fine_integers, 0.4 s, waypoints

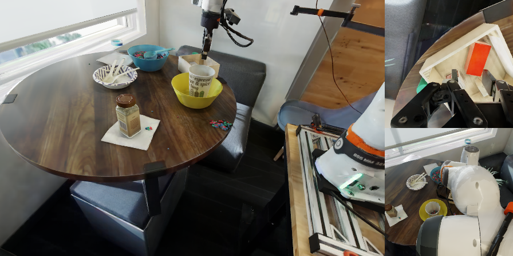R 566 -280 81, 3 0 -100, -32 95 -1, 41. Camera 365 513 371, 19 -73 -66, -93 -34 11
56578,-28023,8131,-5042,30719,-13,4126

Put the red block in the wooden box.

61950,-33294,8699,-12061,28992,122,5820
